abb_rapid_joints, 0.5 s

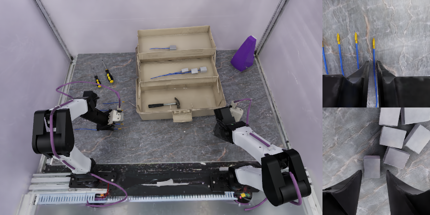R joints 16 68 27 -24 22 39, 223 -281 25, 47 -24 -85, -45 -89 0, 41. L joints 4 93 47 -45 35 94, 251 253 20, 3 -58 -81, -100 -3 -1, 10. Camera -166 -18 943, 50 3 -86, 2 -100 -2
T_ROB_R: MoveAbsJ [16.2,68.2,27.0,-24.3,21.8,38.8], vmax, fine, tool0;
T_ROB_R: g_MoveTo 40.8;
T_ROB_L: MoveAbsJ [4.3,93.2,46.6,-44.5,35.2,93.6], vmax, fine, tool0;
T_ROB_L: g_MoveTo 10.1;

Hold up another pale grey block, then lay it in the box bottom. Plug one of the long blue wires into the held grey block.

T_ROB_R: MoveAbsJ [16.2,70.3,27.1,-22.6,22.4,38.5], vmax, fine, tool0;
T_ROB_R: g_MoveTo 0.0;
T_ROB_L: MoveAbsJ [4.4,95.3,47.0,-44.6,34.9,93.5], vmax, fine, tool0;
T_ROB_L: g_MoveTo 0.0;
